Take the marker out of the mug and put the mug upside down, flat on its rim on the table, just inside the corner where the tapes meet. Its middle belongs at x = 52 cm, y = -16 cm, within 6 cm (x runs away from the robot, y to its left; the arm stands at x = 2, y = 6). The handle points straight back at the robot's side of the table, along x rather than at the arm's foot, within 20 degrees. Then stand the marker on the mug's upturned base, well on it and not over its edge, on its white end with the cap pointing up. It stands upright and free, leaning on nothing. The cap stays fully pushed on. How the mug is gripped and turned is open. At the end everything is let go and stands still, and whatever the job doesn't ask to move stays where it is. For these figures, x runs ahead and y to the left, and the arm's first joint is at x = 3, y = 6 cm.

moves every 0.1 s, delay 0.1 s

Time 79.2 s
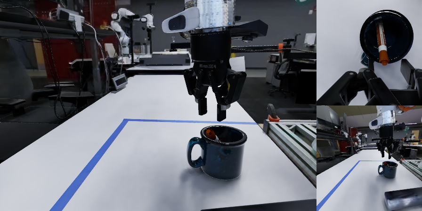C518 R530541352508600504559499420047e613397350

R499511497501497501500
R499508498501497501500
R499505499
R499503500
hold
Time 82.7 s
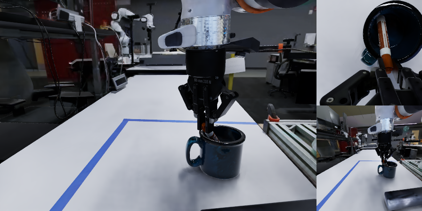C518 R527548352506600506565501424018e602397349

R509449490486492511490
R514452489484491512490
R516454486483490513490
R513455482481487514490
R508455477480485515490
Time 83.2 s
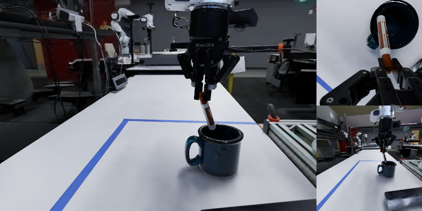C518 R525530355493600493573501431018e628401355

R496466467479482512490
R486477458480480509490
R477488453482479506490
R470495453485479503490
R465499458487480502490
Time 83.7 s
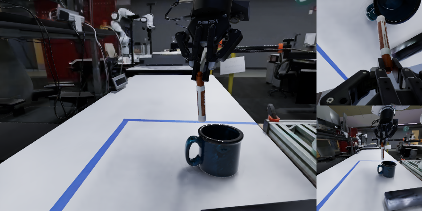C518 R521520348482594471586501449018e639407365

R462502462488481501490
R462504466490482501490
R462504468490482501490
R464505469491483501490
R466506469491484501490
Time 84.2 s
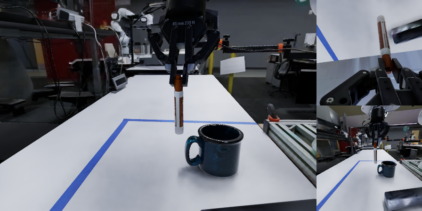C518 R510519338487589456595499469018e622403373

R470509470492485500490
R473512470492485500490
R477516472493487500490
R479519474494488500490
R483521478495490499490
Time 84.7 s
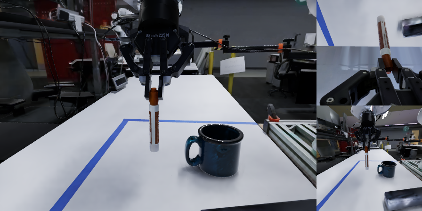C518 R499524331493584446599501488018e599400369

R486521480496492499490
R488521483497494499490
R490521484498495499490
R491525485499495499490
R492528486499496499490
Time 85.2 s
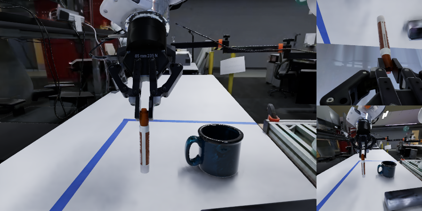C518 R495531328497581442600501495018e585399353

R494523487499497499490
R496523488
R496519488
R496516487496500500490
R496512486495500500490
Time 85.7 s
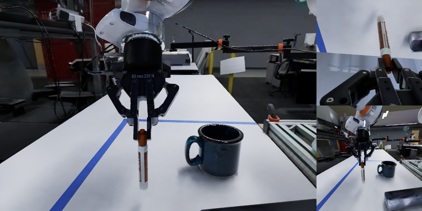C518 R494541328500583444600500499018e574404333

R496509486495500500490
R496507485495500500490
R496507484495501500490
R496507484495501501490
R497506484495501501490
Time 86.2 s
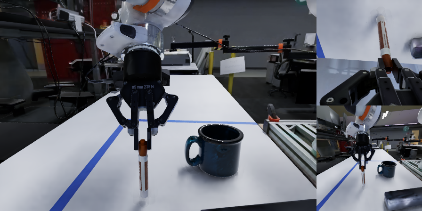C518 R494546328500583445600499500018e570407328

R497503484495501501490
R496499484495501500490
R496497484495501500490
R496496483494501500490
R496496483494501500490
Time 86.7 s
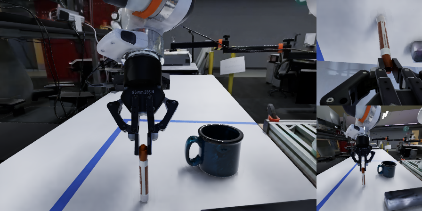C518 R494548328500583445600500500018e568409326

R497497487495501501490
R498498492
R500499496
hold
hold
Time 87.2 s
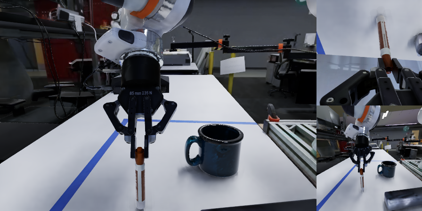C518 R493547324499581441600500499018e568409326

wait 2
R498500501499500497490
R496501501498500495490
R495505502499500495490
R495509504501500496490
R497510503502500497490
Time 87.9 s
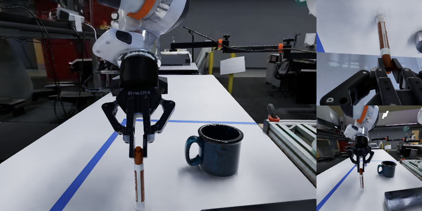C518 R492547324501579438600498500018e566410326

R498507501502500497490
R498504500501501498534
R498502500501501498534
R498501501501501499533
R498501501501501499525
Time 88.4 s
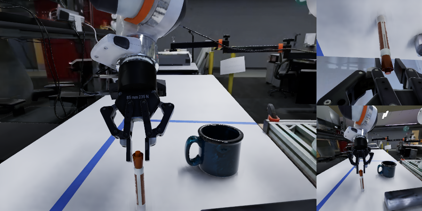C518 R492549324503579439600497500032e564412325

R498501500501501499515
R499501500501501499506
hold
hold
hold
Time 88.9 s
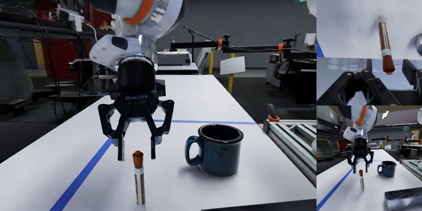C518 R491549324503579439600496499052e564412324

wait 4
R500485502
R500471503
R501454505
R502440504
R503440504500502499500
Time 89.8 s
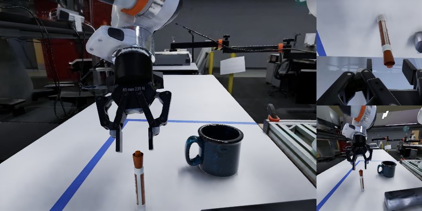C518 R490544326504581441600495499052e567410327

R505446504501505498500
R508465506504509494500
R512482506508512491500
R514497507510515489500e524490537
R514504508513516488500
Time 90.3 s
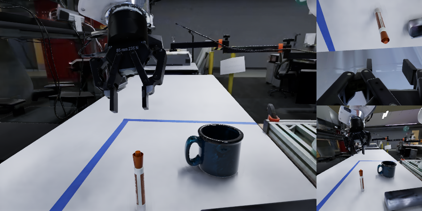C518 R489529331504585447599488488052e579401341

R512507509513516488500
R511507510514516488500
R510507510514516487500
R509507511515516487500
R507507511515516487500
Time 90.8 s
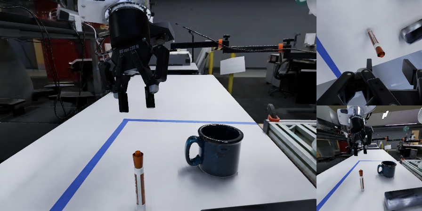C518 R492530335508591459591476466052e581400345

R505507514516516487500
R504508516517516487500
R505508517518516485500
R506508518518516484500
R506507520518515484500
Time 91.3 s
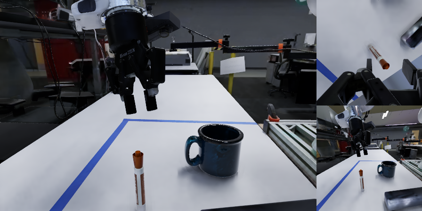C518 R493533339517595472574470440052e579402340

R505507521519515484500
R505507522519515484500
R505506523520515484500
R504506524520516483500
R504506525519516483500
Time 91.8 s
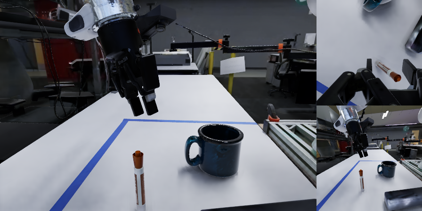C518 R495535343530594485553471421052e572407327

R503506525519516483500
R503506523518516484500
R502506521518516484500
R502505520518517484500
R501505519518517484500
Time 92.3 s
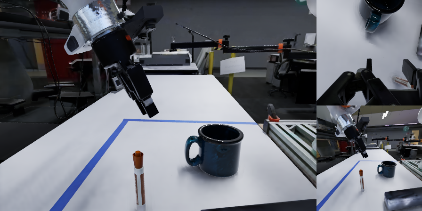C518 R497538350546589496530480407052e563416317

R502506519517517484500
R503508518517517484500
R507513514513513488500
R509515510509509492500
R510515505506506495500e490512497
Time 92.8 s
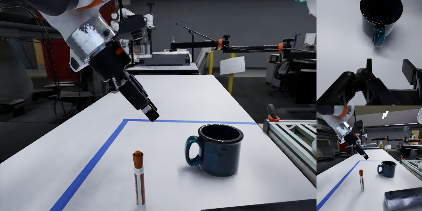C518 R499541357560580501509495400052e553427312

R510512501503504496500e495506500
R509509499502504498500
R508506500501503499500
R508506501501503499500
R508507501
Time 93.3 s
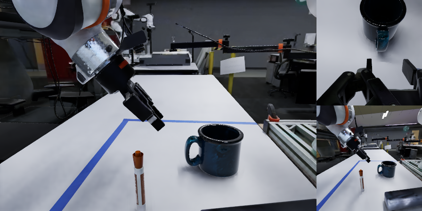C518 R503546357564577503505499400052e550431310

R509508501
R508508501501503500500
R505506501
R503505500
R502503500
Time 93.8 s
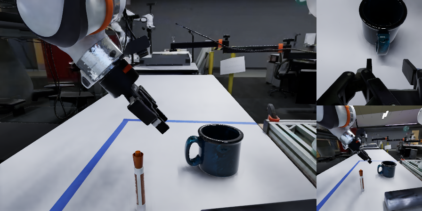C518 R505548358565576502503500400052e550431310

R501503500
R501502500
R501502500
hold
hold
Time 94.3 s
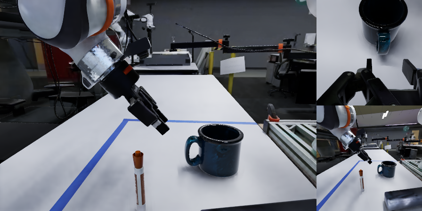C518 R505549358565576502503501400052e550431310

hold
R500499498
R500498498
R500498498
R500498498
R501498498
hold
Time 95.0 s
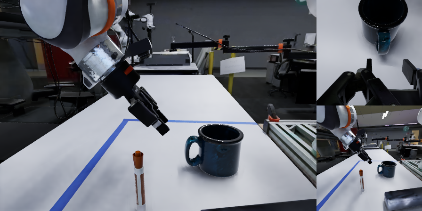C518 R505549358564577502502501400052e550431310

hold
hold
hold
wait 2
R506508501
R512515501500498500500
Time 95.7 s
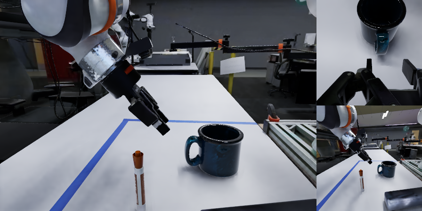C518 R505549357564577501501500400052e551430310

R519523501
R524528500500497500500
R524528500
R522526500499497500500
R518522501499497500500
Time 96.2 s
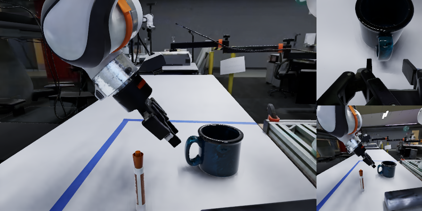C518 R512557357564577503503501400052e551431309

R511515502
R508512503
R507511504
R506511504
R506512504
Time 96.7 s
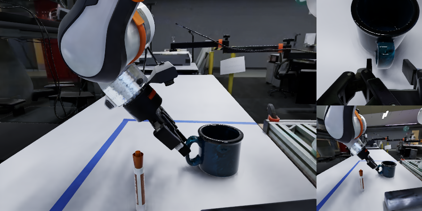C518 R517562357564577503504501400052e552431308

R506511504
R506512504e497507496
R506512505500497500500
R504509505499497500500
R502506505
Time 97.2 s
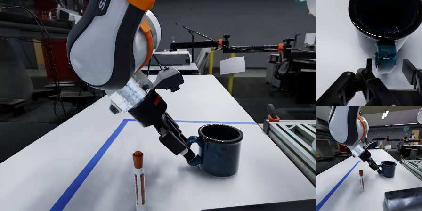C518 R520565356564577503504501400052e552431307

R500504505
R499503505
R499503505
R499503505
R499503505
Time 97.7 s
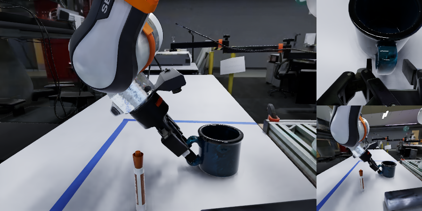C518 R520565356564577504506500400052e552432307

R499502505
R499501504
R498500502
R497499500
R497499499
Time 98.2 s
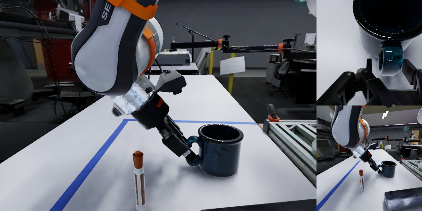C518 R520566358564577504506500400052e551433306

R497499499
R498499499
hold
hold
hold
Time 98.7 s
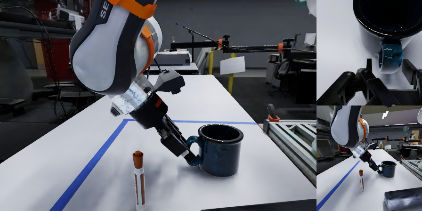C518 R519566358564577504507500400052e551433306

hold
R501499500501500499460
R501499500500500499460
R501499499500501499460
R501499499500501499461
R501499499500501499470
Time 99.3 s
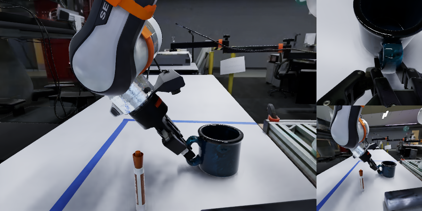C518 R519566358564577504507500400028e551433306

R501499499500501500475
R501499499500501500475
R501499499500501500475
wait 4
R495488502500499504490
R490477505499497509490
R480468512498495517490
R474462515496493523490
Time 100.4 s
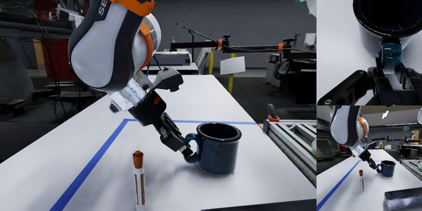C518 R517564360561579505506502400025e552432307

R473464517495492525490
R474469518493492525490
R483478513494493519490e527458533
R481483515494492518490
R477484517495491519490
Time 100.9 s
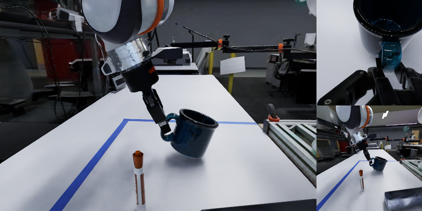C518 R505554368537593505510501400025e561420312

R478486516496491517490
R475485519496491518490
R471484521495491520490
R474487519495492518490
R472486521494492520490
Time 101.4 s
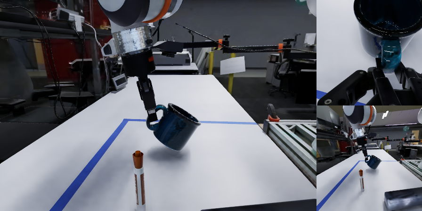C518 R496549376518598505516502401025e564414320

R469485524493492523490
R474487518494492520490e512481542
R474487519494492521490
R473486519493491523490
R473486520493491526490
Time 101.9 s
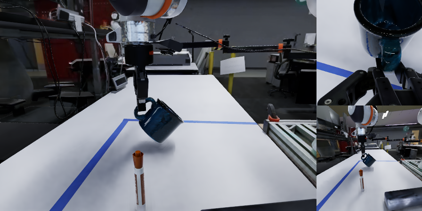C518 R487546386497600499520500402025e565409331

R477485522493491527490
R484484521494491526490
R490484518495491525490
R497484514496492524490
R502485511497492524490
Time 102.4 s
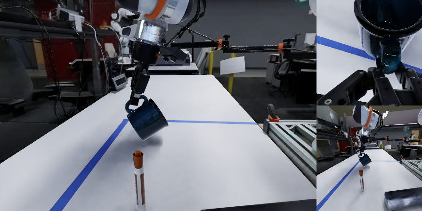C518 R481544394470594487527496404025e566407343

R510488508497493523490
R515490506497492523490
R519493504496492523490
R519495503496493522490
R517495502497494518490
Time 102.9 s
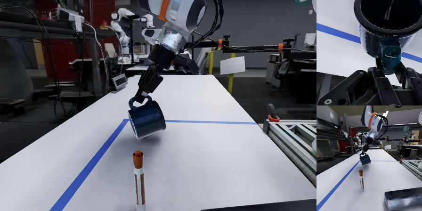C518 R485544399447582479533497406025e569405351

R514496501498495515490
R511497500499495513490
R509499500499496512490
R507500501500497508490
R506504501501497505490
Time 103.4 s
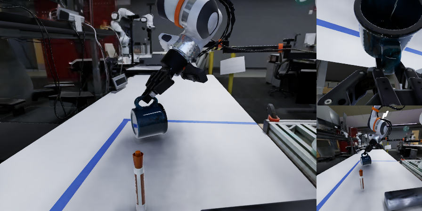C518 R489543400436572472537497407025e570405355

R504506501502498503490
R503508500503498503490
R502508500503498502490
R502506500503498502490
R502504501503498501490
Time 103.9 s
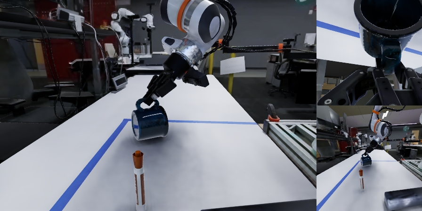C518 R490545400434569470538497408025e567407356

R503504501503498501490
R503504501503498501490
R503504501503498501490
R503504501503498501490
R503504501503499501490
R503504501
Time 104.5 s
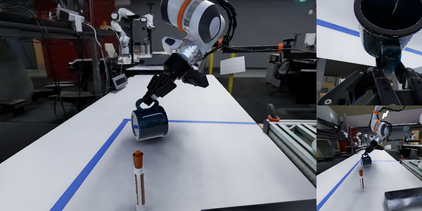C518 R490545400433568470539498408025e567407356

R503504501
R504504500
R504504500
R504503500
R504503500
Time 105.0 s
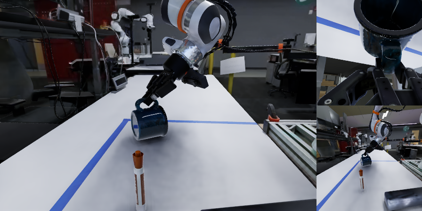C518 R489545400432568471540500408025e566407356

R504503500501500498521
R504503500501500498521
R504503500501500498521
R501501499500500499513
R497498498
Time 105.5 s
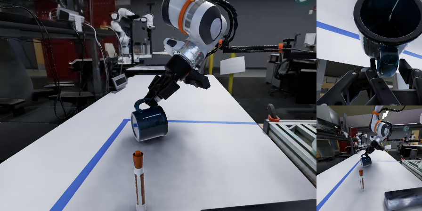C518 R491547400434569472539500408044e566407356

R496496499
R496496499
R496496500
R496496500
R497496499
R498497499
R499498499
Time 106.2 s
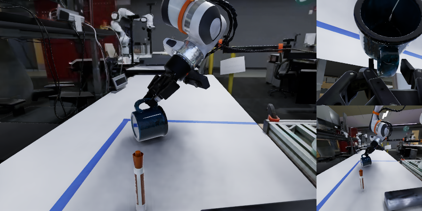C518 R491547400433569472539501408046e566407356

R500499499502500494500
R500499499504500488500
R501500498508500481500
R500499498510500477500
R500499499511500476500
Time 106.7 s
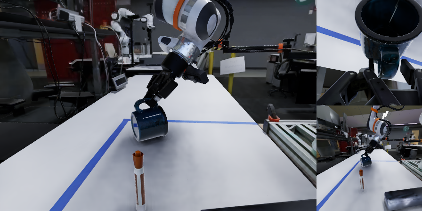C518 R491547400443578475539500408046e568406354

R501499500511501476500
R503501503511501476500
R505502504511501476500
R506503505511502475500
R507504507512502474500
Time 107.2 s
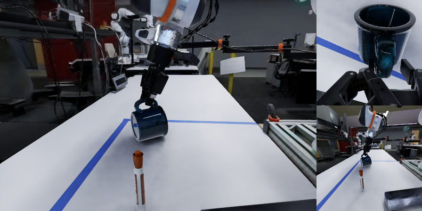C518 R490546399469594486540499409046e569405347

R507506509513502472500
R507508509513501471500
R507508511514501470500e461530455
R508507513515501470500e459536455
R508506514516501469500
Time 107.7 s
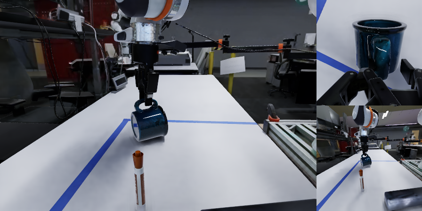C518 R491546398499600498540498408046e563410337

R509504514516501469500
R508503515516501469500
R507502515517501469500
R507501514517501469500
R506502513517501469500
